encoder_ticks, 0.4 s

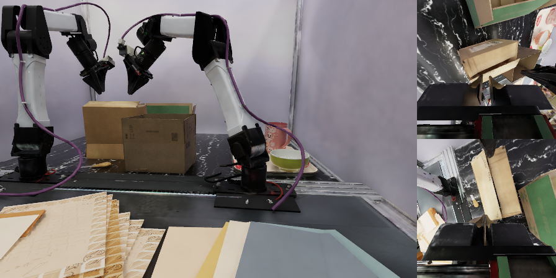R joints 51 118 129 -63 -26 -11, 252 122 253, 2 71 -70, 95 -23 -21, 0. L joints 6 97 108 -88 27 9, 304 265 255, 25 -43 -87, -16 -90 40, 16. Camera -557 -257 250, 97 12 -20, 12 -99 0
2631,3395,3521,1334,1754,1926,0,2113,3149,3277,1044,2356,2145,16

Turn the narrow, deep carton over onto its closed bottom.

2583,3357,3446,1356,1688,2158,0,2186,3156,3292,1010,2379,2032,26
